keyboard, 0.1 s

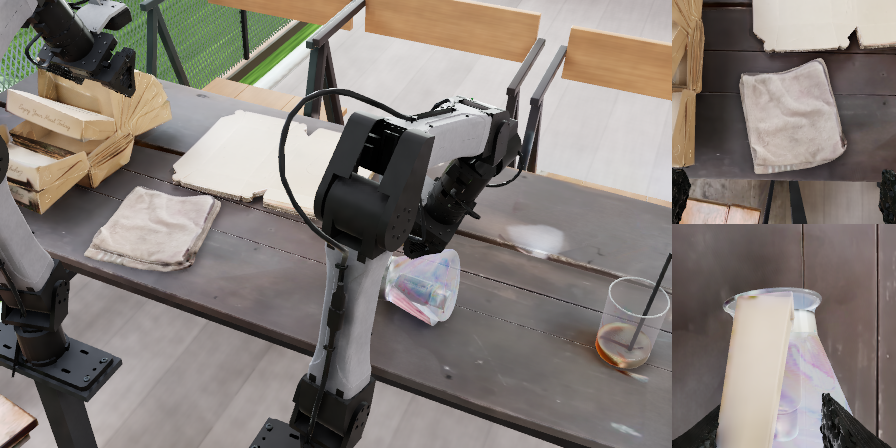R 123 746 903, -33 91 24, 46 -6 89, 42. L -352 564 1066, 20 88 44, 90 1 -43, 94. Camera 877, 0 62 79, 100 0 0

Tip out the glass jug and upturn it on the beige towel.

R> d1
